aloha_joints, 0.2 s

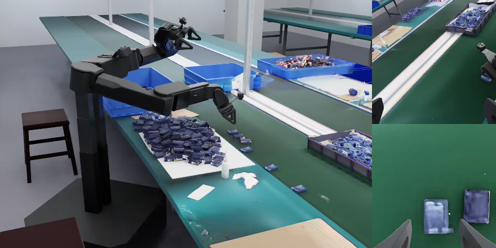R joints -77 -4 84 -60 -75 -34 61, 594 124 61, 43 23 -87, 49 -87 1, 47. L joints 99 -76 -58 142 67 45 -81, 340 302 389, 94 0 -34, -10 -95 -30, 99. Camera 1035 -1729 733, -32 88 -34, 94 34 0
[1.727, -1.327, -1.010, 2.481, 1.163, 0.788, -1.411, 0.99, -1.352, -0.065, 1.465, -1.054, -1.313, -0.593, 1.061, 0.47]

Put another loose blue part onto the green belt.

[1.727, -1.327, -1.010, 2.481, 1.163, 0.788, -1.411, 0.99, -1.394, -0.031, 1.442, -1.134, -1.325, -0.626, 1.099, 0.48]
